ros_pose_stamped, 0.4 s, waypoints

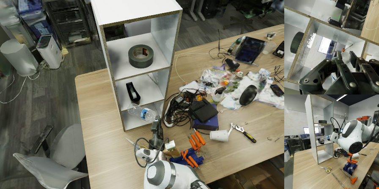R 567 37 464, 92 -39 1, -13 -33 -94, 25. Camera 201 223 1264, 55 -15 -82, -28 -96 -1
pose: {position: {x: 0.5675, y: 0.0369, z: 0.4635}, orientation: {x: -0.486, y: 0.508, z: -0.653, w: 0.280}}
gripper: {position: 0.0251}

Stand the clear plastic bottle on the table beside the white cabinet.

pose: {position: {x: 0.5706, y: 0.1039, z: 0.4332}, orientation: {x: -0.587, y: 0.433, z: -0.643, w: 0.232}}
gripper: {position: 0.0008}
